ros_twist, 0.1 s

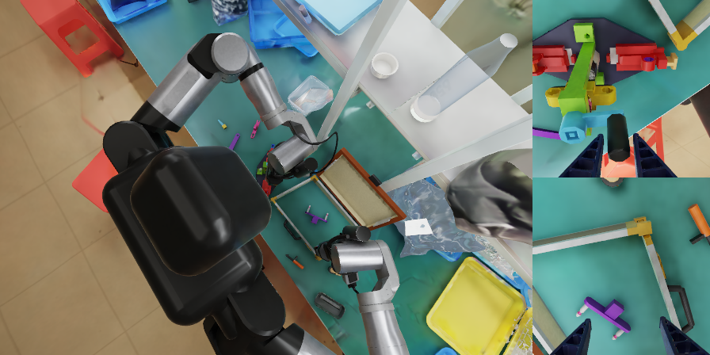R 271 -254 155, 0 0 -100, -96 29 0, 54. L 253 66 172, -13 13 -98, -70 -71 0, 25. Camera 118 -109 1044, 13 19 -97, 81 -58 0

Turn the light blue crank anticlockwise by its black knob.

right_twist: {linear: {x: 0.000, y: 0.000, z: 0.000}, angular: {x: 0.00, y: 0.00, z: 0.00}}
right_gripper: {position: 0.054}
left_twist: {linear: {x: 0.004, y: -0.002, z: 0.000}, angular: {x: 0.00, y: 0.00, z: 0.00}}
left_gripper: {position: 0.019}
